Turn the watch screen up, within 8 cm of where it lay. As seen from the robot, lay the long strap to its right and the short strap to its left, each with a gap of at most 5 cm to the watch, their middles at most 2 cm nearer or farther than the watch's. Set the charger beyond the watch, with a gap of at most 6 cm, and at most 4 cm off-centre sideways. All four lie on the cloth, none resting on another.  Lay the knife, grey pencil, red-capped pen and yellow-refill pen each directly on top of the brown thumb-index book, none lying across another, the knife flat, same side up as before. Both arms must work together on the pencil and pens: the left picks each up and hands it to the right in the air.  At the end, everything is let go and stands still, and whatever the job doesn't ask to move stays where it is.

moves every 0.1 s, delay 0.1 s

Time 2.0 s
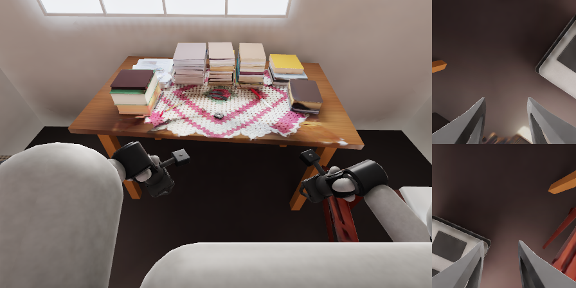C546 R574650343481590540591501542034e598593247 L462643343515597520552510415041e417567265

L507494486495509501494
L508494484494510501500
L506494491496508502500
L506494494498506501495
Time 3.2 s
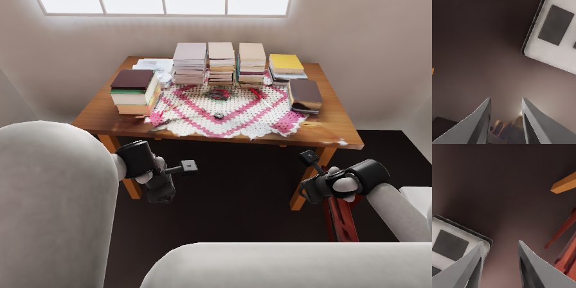C546 R574650344482590540591500542034e601591248 L466640333513599504534500406030e415556269

L502499500
L502499500
hold
hold
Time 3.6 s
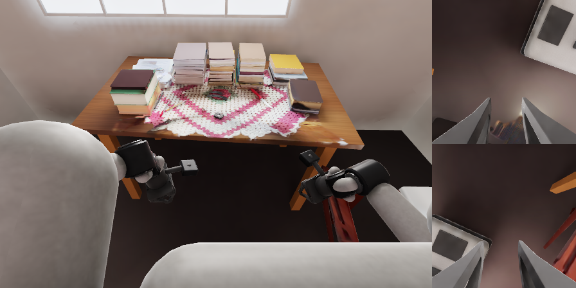C546 R574650344482590540591500542034e601591248 L466640333513599504533499406030e415556269

B505501500
B510501500
B515501500
B518502500
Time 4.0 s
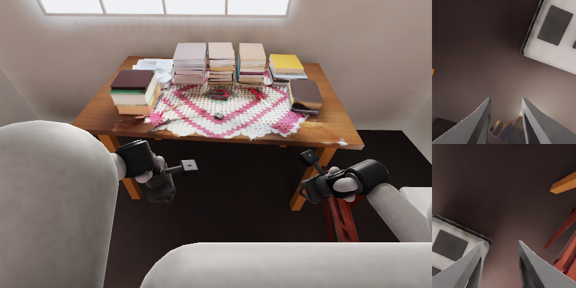C546 R574650345482590540591500542034e601591249 L466640334514599504533499406030e415556270

B519502500
B520502500
B520502499
B520502500
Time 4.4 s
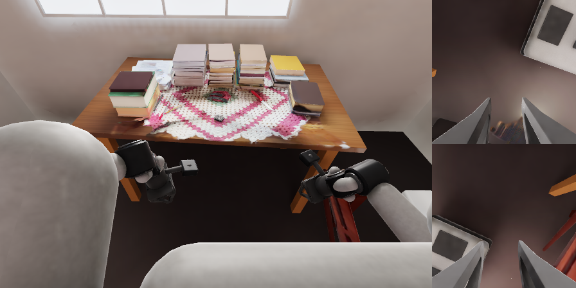C546 R576650347482590540590500543034e604591251 L468641335513599504534499406030e418556270

B520502500
B519502500
B519502500
B519503500
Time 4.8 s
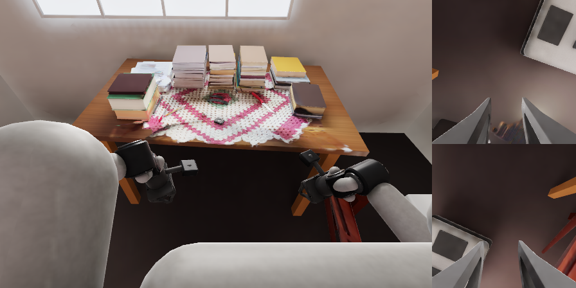C546 R571649346482590540591500542034e598590251 L463639335513599504534499406030e412555270

B519503500
B520503500
B520502500
B520502500
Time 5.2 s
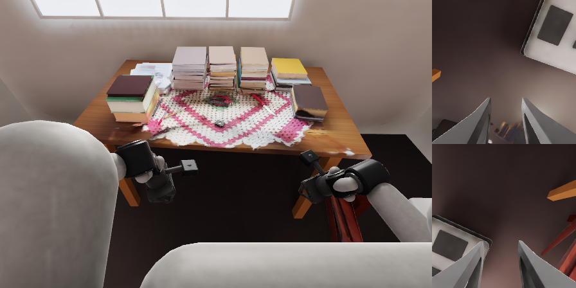C546 R574653345482590540591500542034e601594250 L466644334513599504533499406030e415559270

B520502500
B520502500
B520502500
B519502500
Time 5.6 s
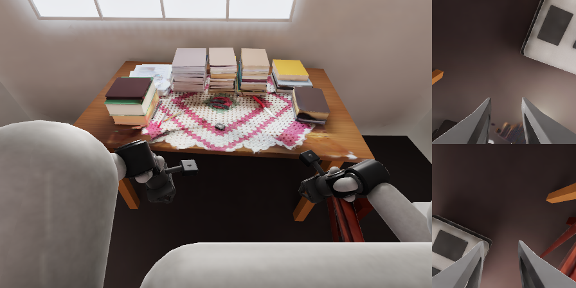C545 R571652347481590540590500543034e599593251 L464643334513599504535499406030e413558269

B519502500
B519503500
B519503500
B520503500
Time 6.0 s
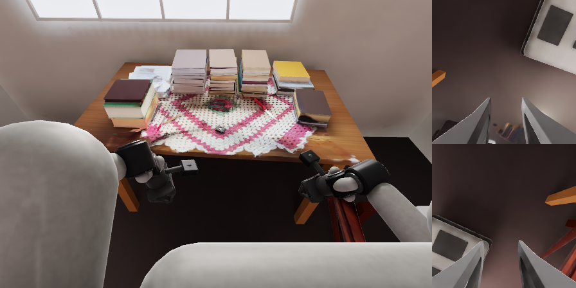C546 R573652346482590540591500542034e600593250 L465643335513599504533499406030e414558271

B520502500
B520502500
B520502500
B520502500
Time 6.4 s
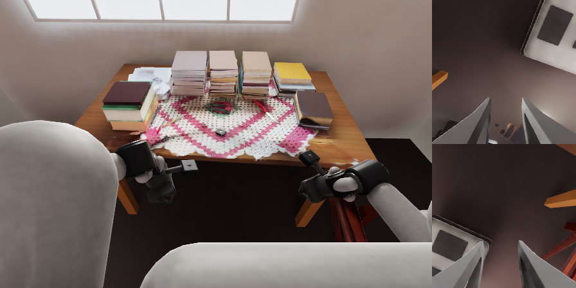C546 R574651350482590540591500542034e602592254 L467642338513599504534499406030e416557274

B520502500
B520502500
B519502500
B519502500
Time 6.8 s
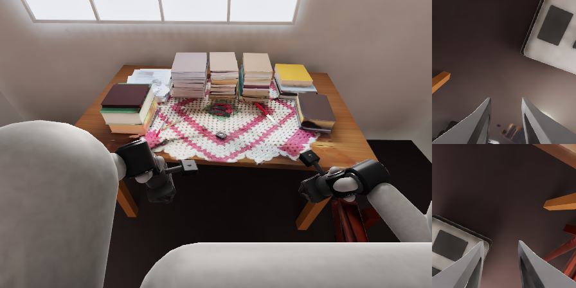C546 R572654347481590539590500544034e600595252 L464645334513599504535499406030e414560269

B519503500
B519503500
B520503500
B520502500
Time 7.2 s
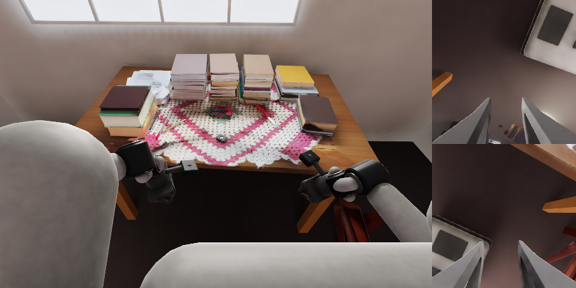C546 R573651347482590540590500543034e601592251 L465642334513599504534499406030e414557270

B520502500
B520502500
B519502500
B519502500
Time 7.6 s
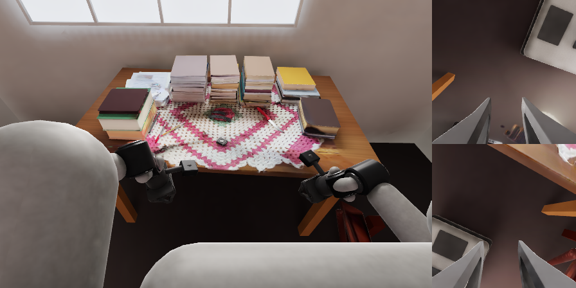C546 R574653345481590540590500543034e603594249 L467644332513599504535499406030e416560268

B519502500
B520502500
B520503500
B520503500
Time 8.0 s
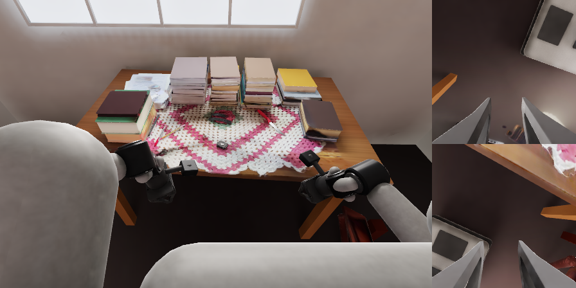C546 R575653346481590539590500544034e603594250 L467644332513599504535499406030e417560267

B520503500
B519502500
B519502500
B519502500
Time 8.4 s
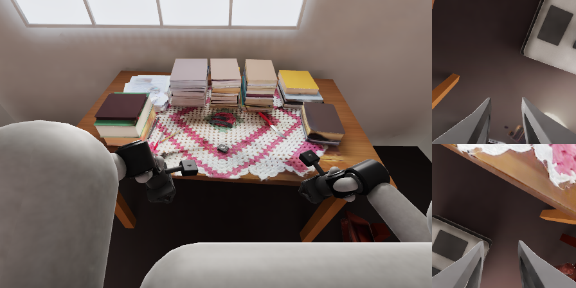C546 R571654345481590540590500543034e599595249 L464645332513599504535499406030e413560268

B520502500
B520502500
B520502500
B520502500
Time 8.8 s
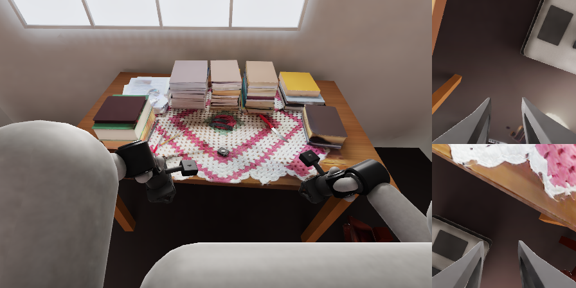C546 R573654345482590540591500542034e600595249 L465645334513599504534499406030e414561270

B519502500
B519503500
B519503500
B520503500
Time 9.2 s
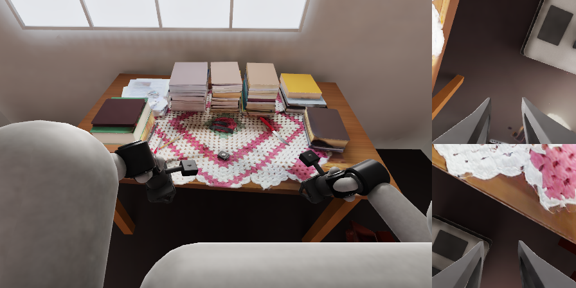C547 R569654347481590539590500543034e598595252 L462644334513599504535499406030e412560270

B520502500
B520502500
B520502500
B520502500
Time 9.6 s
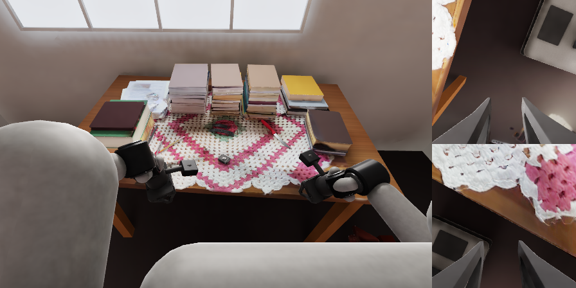C546 R574654344482590540591500542034e601595248 L466645332513599504534499406030e415560268

B520502500
B520502500
B519502500
B519503500
